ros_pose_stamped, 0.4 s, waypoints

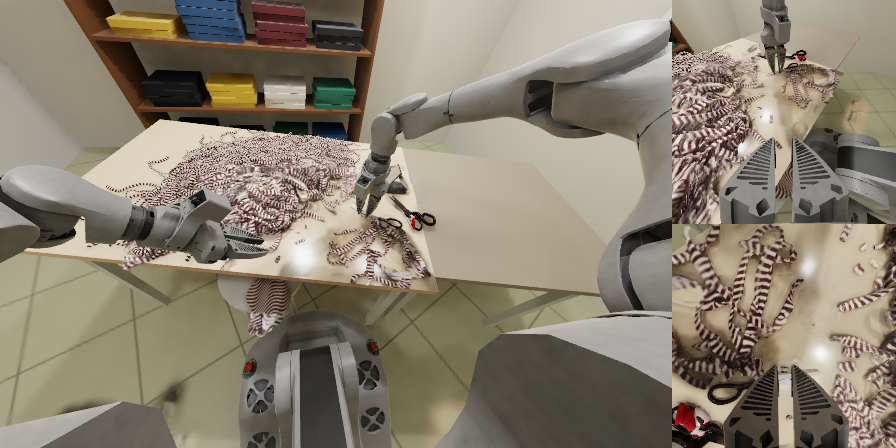R 544 -223 23, 1 0 -100, 70 72 0, 23. L 359 123 124, 26 -59 -77, -91 -40 0, 29. Base. Head -10 51. Camera 47 13 592, 61 -16 -77, -15 -98 9
right_pose: {position: {x: 0.5436, y: -0.2225, z: 0.0232}, orientation: {x: 0.376, y: 0.927, z: 0.000, w: 0.003}}
right_gripper: {position: 0.0234}
left_pose: {position: {x: 0.3588, y: 0.1229, z: 0.1244}, orientation: {x: 0.788, y: -0.513, z: 0.286, w: 0.188}}
left_gripper: {position: 0.0293}
base: {forward: 0.0000, left: 0.0000, turn_left: 0.000}
head: {pan: -0.180, tilt: 0.895}

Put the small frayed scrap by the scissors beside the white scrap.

right_pose: {position: {x: 0.5400, y: -0.2204, z: 0.0162}, orientation: {x: 0.377, y: 0.926, z: 0.001, w: 0.000}}
right_gripper: {position: 0.0233}
left_pose: {position: {x: 0.3588, y: 0.1228, z: 0.1245}, orientation: {x: 0.788, y: -0.513, z: 0.286, w: 0.187}}
left_gripper: {position: 0.0299}
head: {pan: -0.180, tilt: 0.894}
